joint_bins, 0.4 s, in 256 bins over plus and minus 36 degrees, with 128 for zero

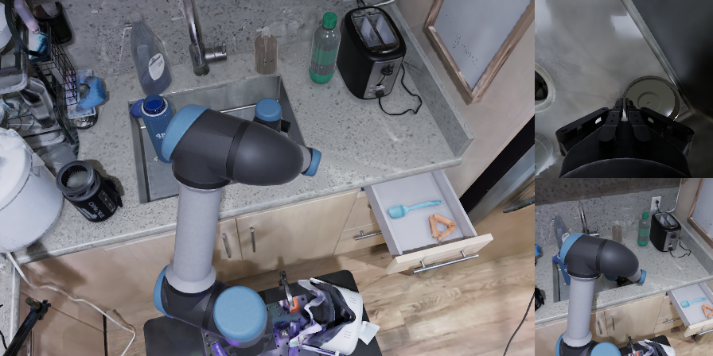R joints -217 -60 115 -146 -90 3, 508 -215 27, 0 1 -100, -64 -77 0, 6. Camera -204 -2 1251, 47 -14 -87, -28 -96 0

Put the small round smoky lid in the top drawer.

128 121 127 137 128 128 0
